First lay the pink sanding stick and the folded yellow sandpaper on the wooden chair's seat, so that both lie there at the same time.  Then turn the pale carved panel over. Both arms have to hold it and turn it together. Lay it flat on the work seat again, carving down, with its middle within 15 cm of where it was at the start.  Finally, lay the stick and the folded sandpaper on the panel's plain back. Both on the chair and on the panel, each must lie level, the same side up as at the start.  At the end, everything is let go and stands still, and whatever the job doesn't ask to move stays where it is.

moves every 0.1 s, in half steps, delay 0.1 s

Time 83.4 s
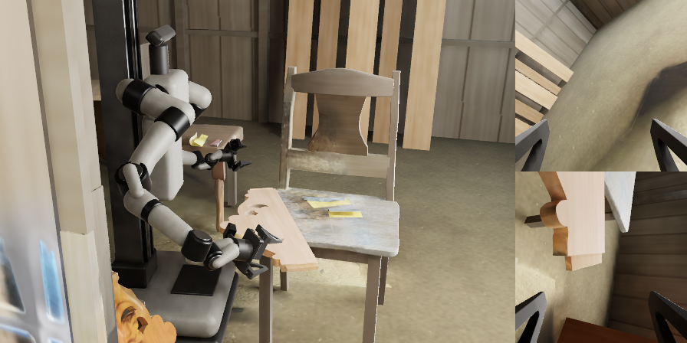C520 R507688602575540553543410506085e412640617 L486705869586514549529566431084e408667776

L455502565484470498500
L453504562484472498500
L451502562484472498500
L448502558484474498500
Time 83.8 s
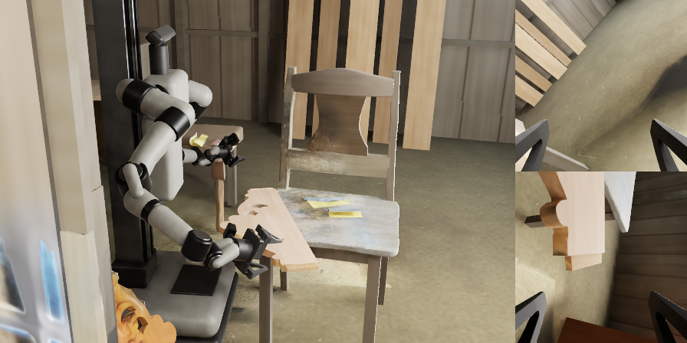C520 R507688602575540553543410507085e412640617 L478704882575519564544559432084e411667775

L448502556481474496500
L444504555481472496500
L444500555481472496500
L444498553481474494500
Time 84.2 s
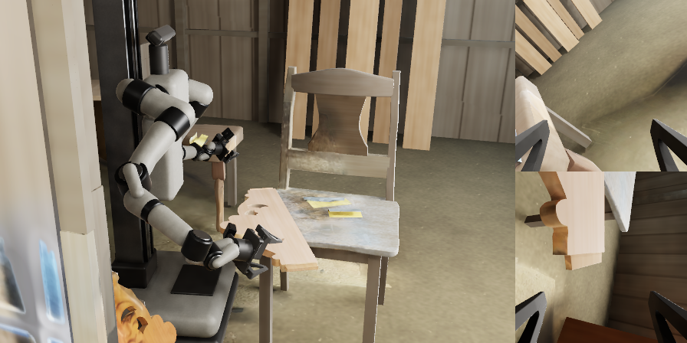C520 R507688602575540553543410506085e412640617 L468705892562525574558549435084e414667776

L441498551481474492500
L439498547481474492500
L441494547481474492500
L439492545481474492500
